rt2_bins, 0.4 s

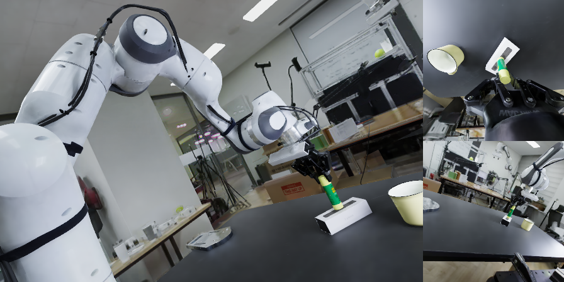R 712 -95 156, 27 -4 -96, 13 99 0, 30. Camera -64 -460 381, 72 70 6, 65 -63 -44

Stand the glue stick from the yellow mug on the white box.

0 128 128 125 128 128 128 255
